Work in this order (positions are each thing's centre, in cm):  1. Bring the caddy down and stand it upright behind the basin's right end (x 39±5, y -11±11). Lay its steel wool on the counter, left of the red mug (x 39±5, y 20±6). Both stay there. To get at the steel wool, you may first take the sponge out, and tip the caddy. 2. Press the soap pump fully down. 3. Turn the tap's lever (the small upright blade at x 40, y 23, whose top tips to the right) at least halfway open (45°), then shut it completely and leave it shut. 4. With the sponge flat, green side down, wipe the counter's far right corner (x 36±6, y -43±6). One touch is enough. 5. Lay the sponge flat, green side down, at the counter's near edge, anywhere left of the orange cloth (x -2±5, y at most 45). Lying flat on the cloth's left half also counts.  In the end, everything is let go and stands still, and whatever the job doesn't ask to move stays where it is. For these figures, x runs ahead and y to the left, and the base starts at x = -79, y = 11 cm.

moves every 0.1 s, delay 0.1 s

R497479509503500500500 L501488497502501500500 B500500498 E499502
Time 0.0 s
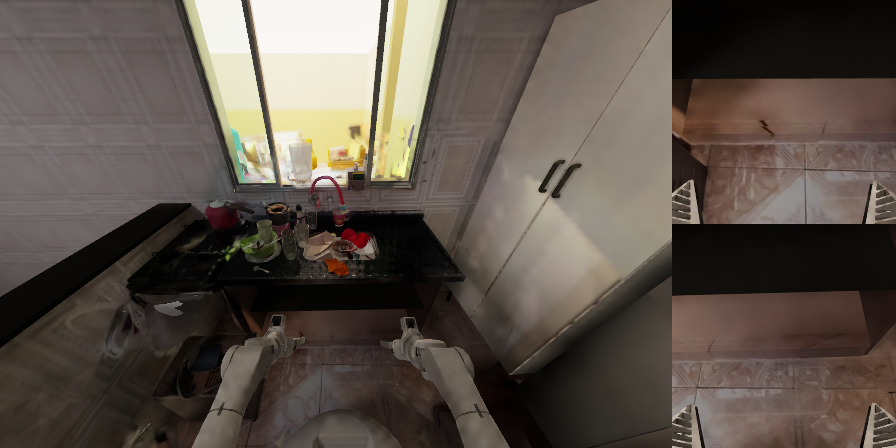C533 R562711346501586551600500499119e552604228 L451709349503584554600495502118e437604227 E500533

R494456518506499500500 L501475495505502500500
R491448520507499500500 L502471492505503499491
R492448519507499500500 L502471491505503499491
R491449521508500500500 L502471490506502499491
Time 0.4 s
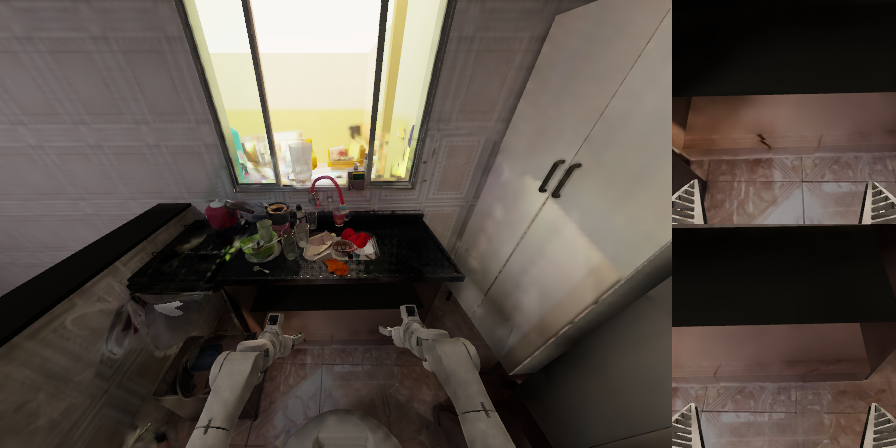C533 R560691355500580560600500500119e551604226 L452697348505579561600495498109e436602220 E500533

R491450524508500500500 L501472490506502499495
R489452527508499500495 L502471491505503500493
R489452531509500500495 L501470492505503500495
R488453534510500500492 L502471491505502499492
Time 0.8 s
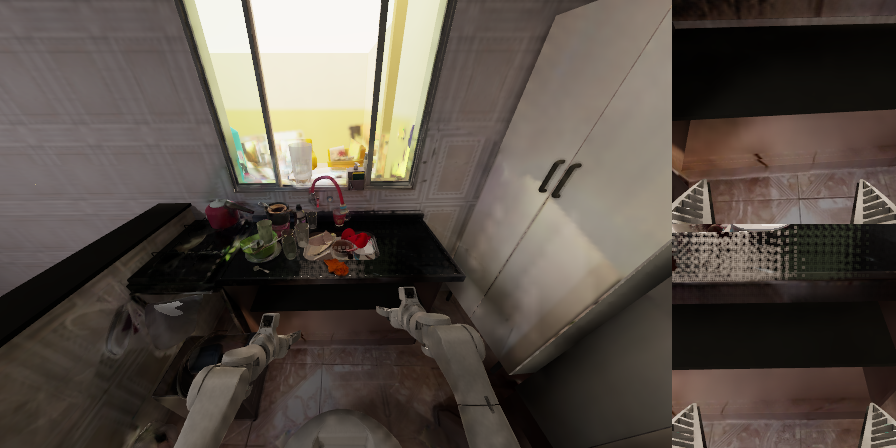C533 R556671366499572569600500500114e549604228 L452684345508574567600495494100e434599210 E500533

R487454536510500500494 L501471491506502499494
R488453538511500500492 L502470492506503499493
R487451540511500500494 L502470492506503499495
R487452539511500500492 L502470492506502499492
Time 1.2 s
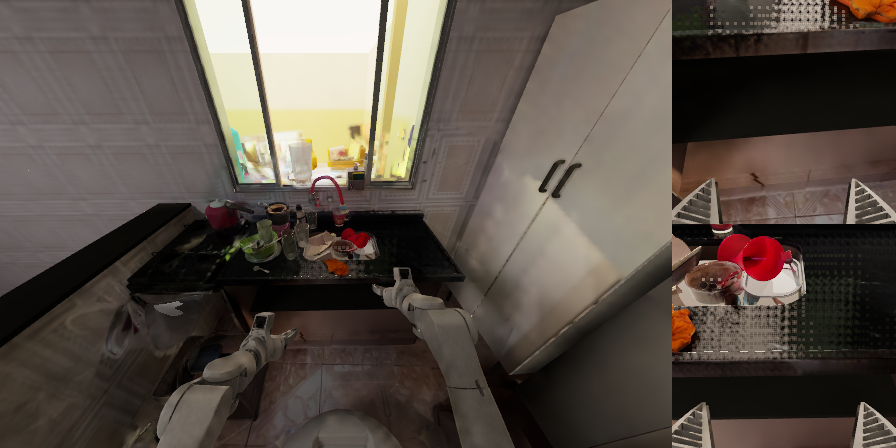C533 R550654380499563578600500501102e547603233 L453672342511568573599494490089e431595201 E500533

R487451540511500500494 L503470492505502499495
R488452539511500500492 L503470492505503499493
R487452539511500500494 L502469493506503500495
R487452539511500500492 L502470492506503500492
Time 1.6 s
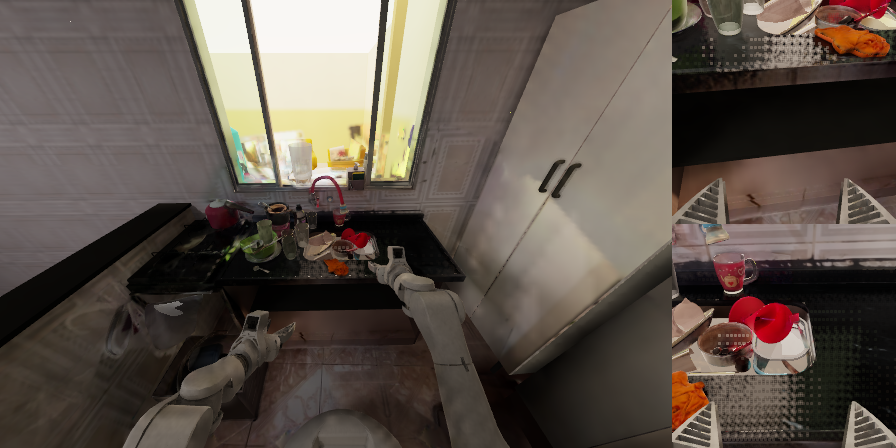C533 R545636395499550586600500501090e544603241 L453659340514562577599495487078e430589193 E500533

R487452539511500500494 L503470492506503499495
R487451539511501500491 L503470492506502499493
R486451539512501500494 L503469492505502499495
R486451539512500500492e503497527 L503469492505503499492
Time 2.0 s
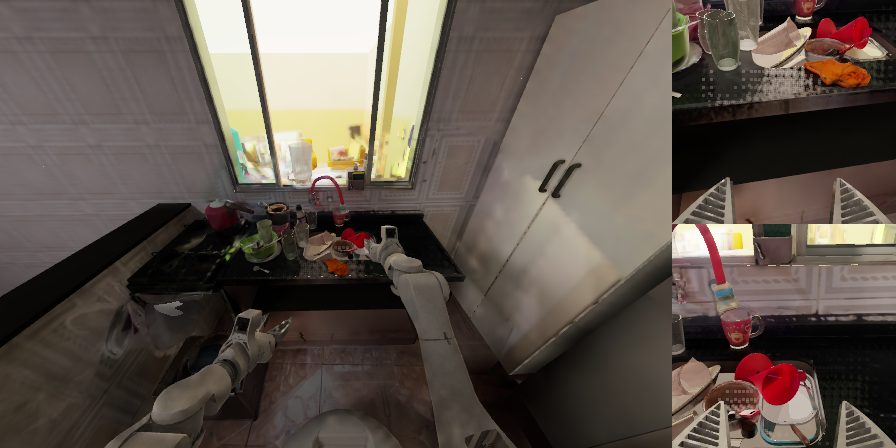C533 R540617411500537593600500500078e542601250 L454646337517555582598495483068e428583186 E500533

R487452538511500500495e506496529 L502469493506503499494
R488451538511500499492 L503470492506503499492
R486450538511500500494 L503470492506502499495
R486450538511500500491 L503470492505502499493
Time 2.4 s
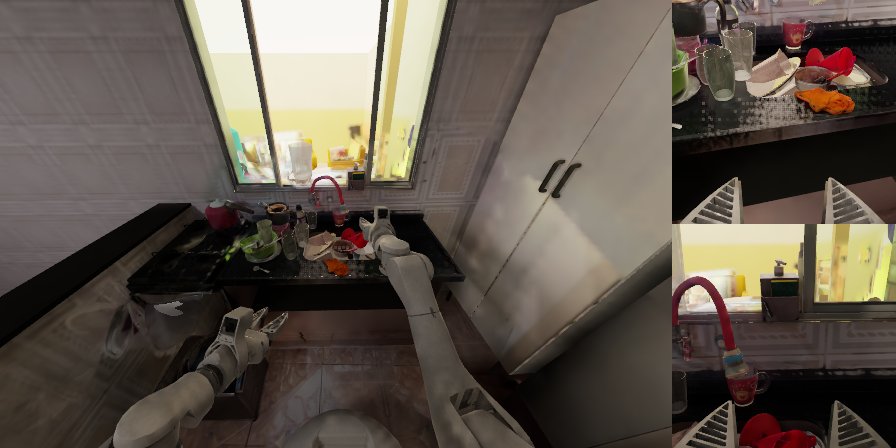C533 R535600426500523597600500500066e542599261 L455634335521547586598496479057e428576179 E500533

R486450538511500500494 L503470492505503499495
R492468523507500500500 L502482495503502500500
R497485508503500500500e504498508 L501495498
R499496501e505501502
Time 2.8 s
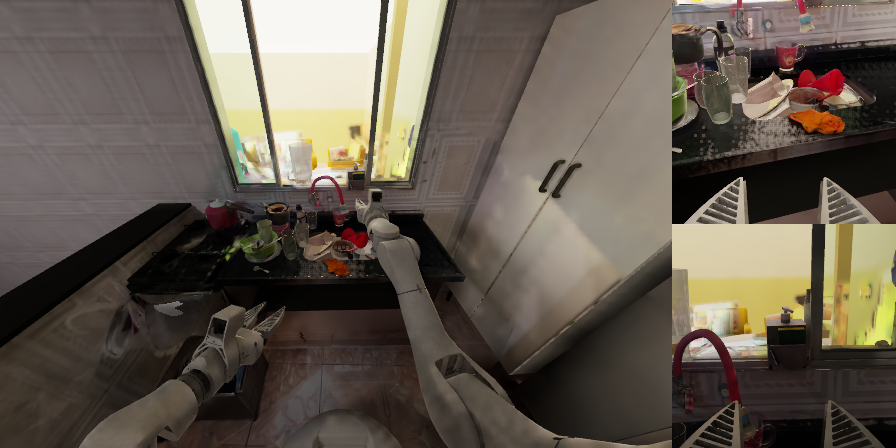C533 R531587435500514599600500500060e541596268 L455626333523544587597497476052e428571175 E500533

R500497501
R499497501
R498497500
R499498500
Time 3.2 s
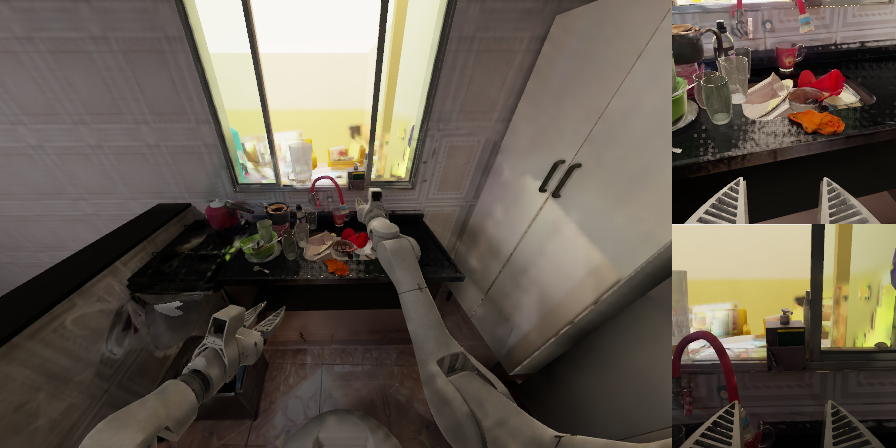C533 R531587435500514599600500500060e542596269 L455626333523544587597497476052e428571175 E500533

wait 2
B505500500
B510499500
B515499500
B518499500
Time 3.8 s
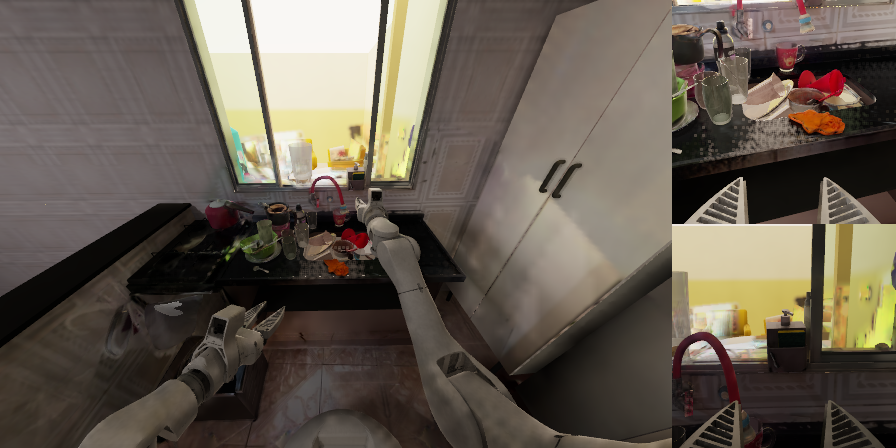C533 R531587436500514599600500500060e542596270 L455626334523544587597497476052e428571176 E500533

B520499500
B521498501
B521498501
B521498501
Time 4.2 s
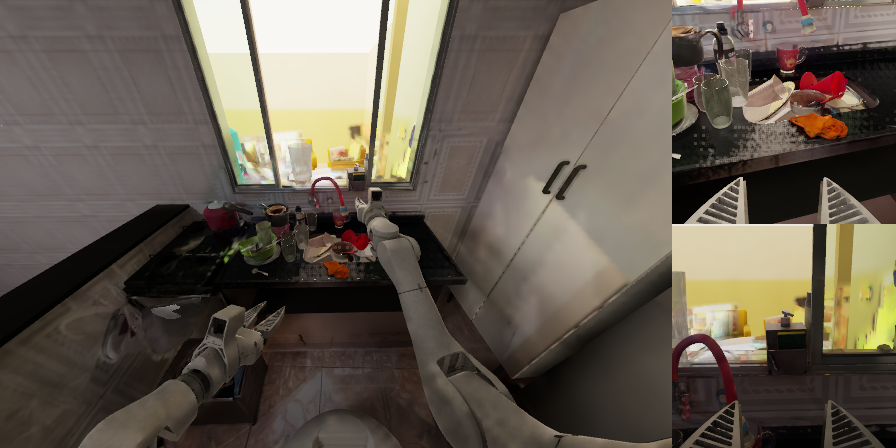C534 R529593437499513599600500501060e541602271 L453632334522544587597497477052e427577177 E500533

B521498500
B521498500
B521498501
B521498501
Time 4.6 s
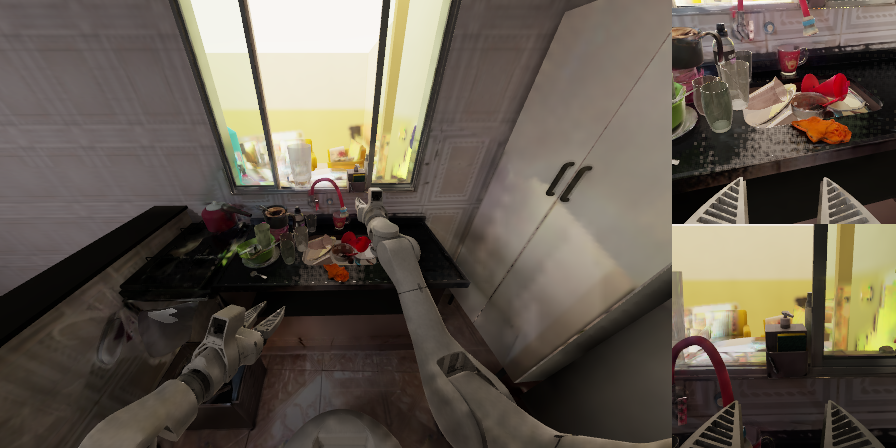C533 R531591438498513599600500502060e544600272 L456630335522544587597497477052e430575177 E500533

B521497500
B521497500
B521497500
B521497500
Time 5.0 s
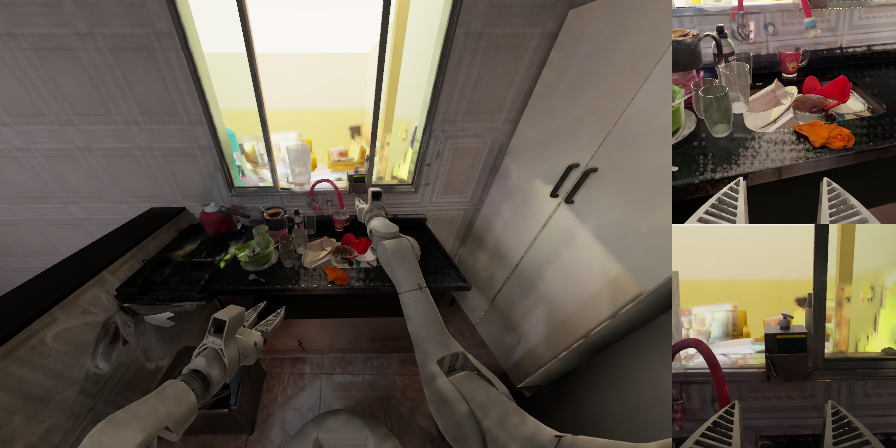C533 R532592436499513599600500501060e543601270 L456631333522544587597497477052e430576176 E500533

B521498501
B521498501
B521498501
B521498500
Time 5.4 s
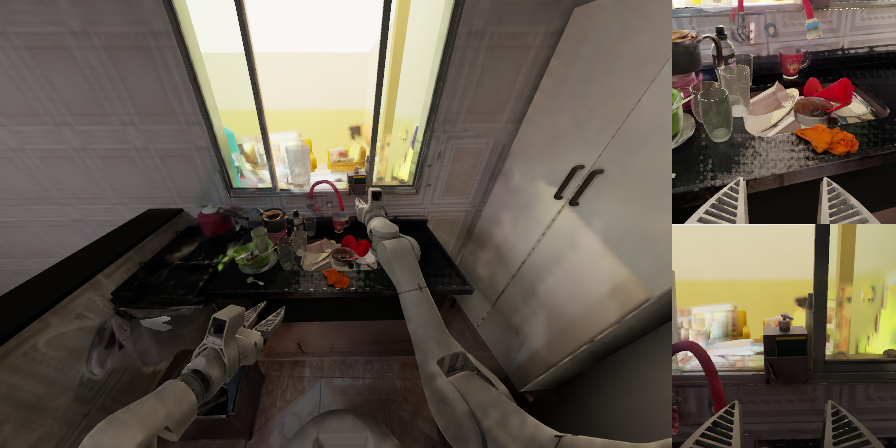C533 R532592436500513599600500500060e543601270 L456631333523544587597497476052e429577176 E500533

B521497500
B521497501
B521497501
B521497500
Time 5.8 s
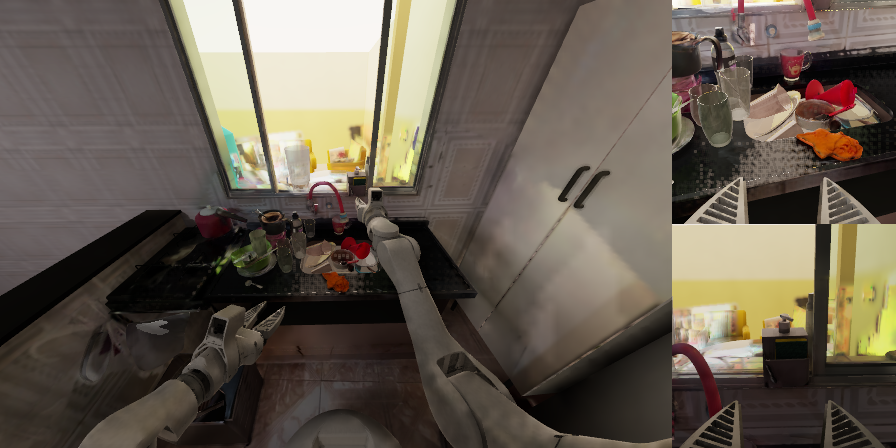C533 R530590434499513599600500501060e541599268 L454629331523544587597497476052e427574174 E500533

B521498500
B521498500
B521498501
B521498501
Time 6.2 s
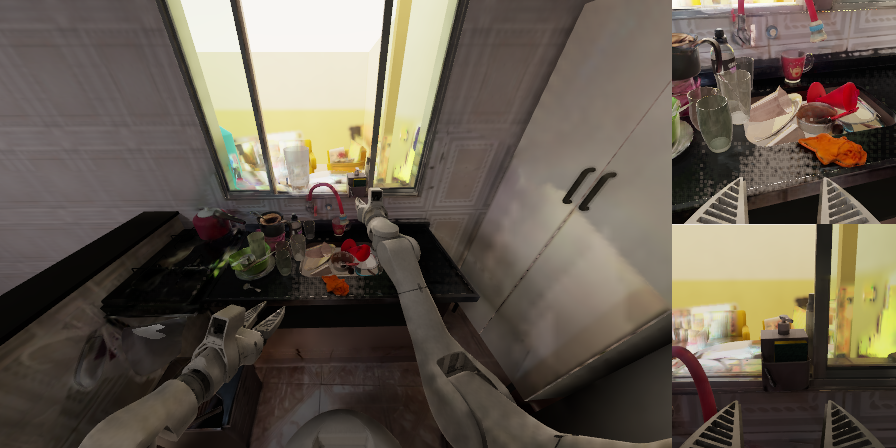C533 R530588438500513599600500500060e541598272 L454628336523544587597497476052e426573178 E500533

B521497501
B521497501
B521497501
B521498500
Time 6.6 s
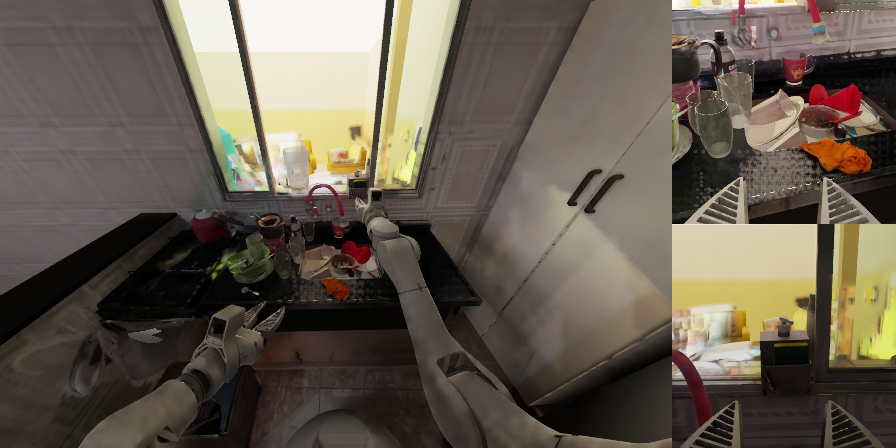C533 R533591434500513599600500500060e543601267 L457631332523544587597497476052e429576174 E500533

B521498500
B521498501
B521498501
B521497501
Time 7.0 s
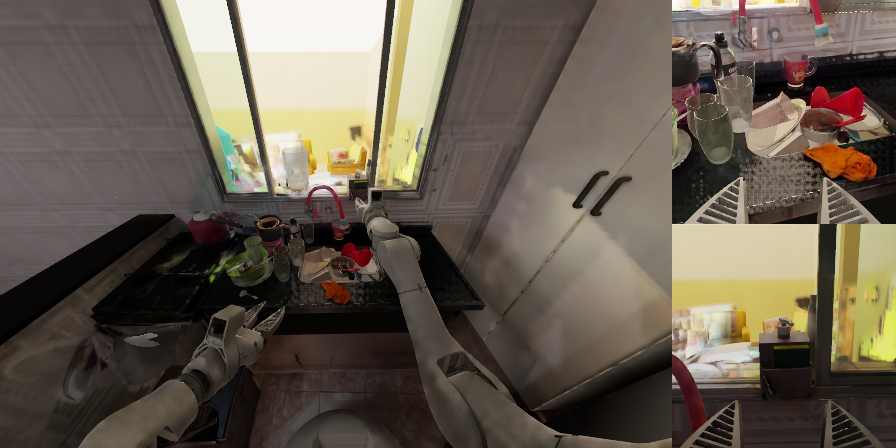C533 R532589438500513599600500500060e542599272 L455629336523544587597497475052e426574179 E500533

B521497501
B521497501
B521497501
B521498501
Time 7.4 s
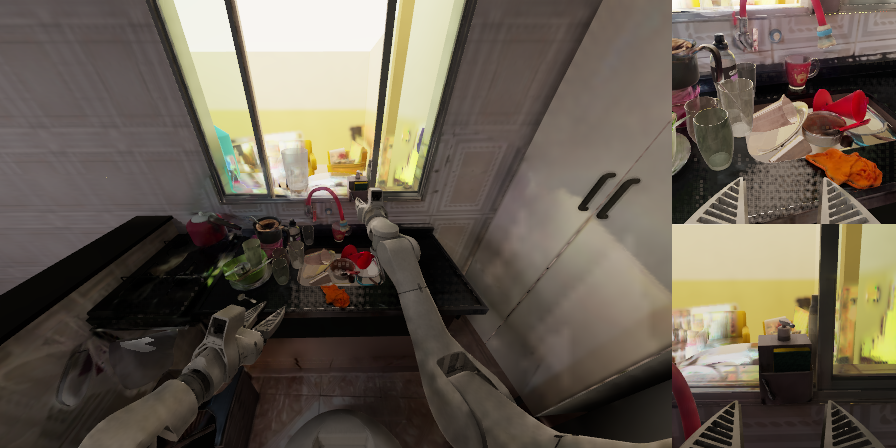C533 R531588436499513599600500501060e543598270 L456628334522544587597497477052e429573176 E500533

B521498500
B521498500
B521498501
B521497501
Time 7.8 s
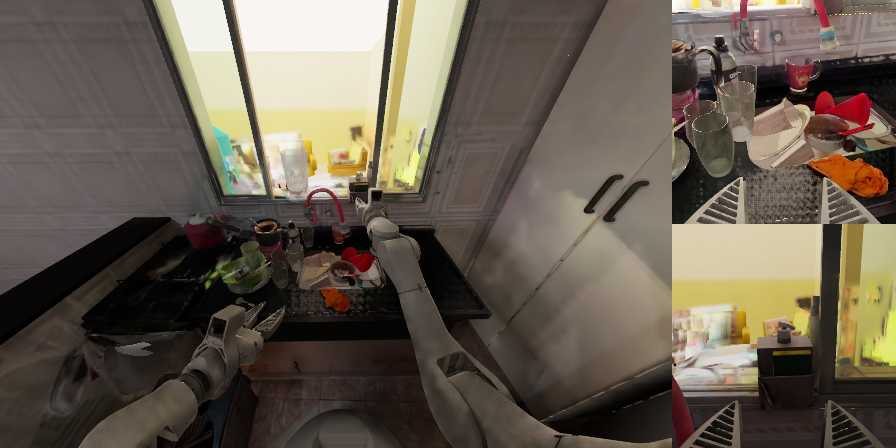C533 R529591438499513599600500501060e541600271 L454630335522544587597497477052e427575177 E500533

B521497501
B521497501
B521497501
B521498501
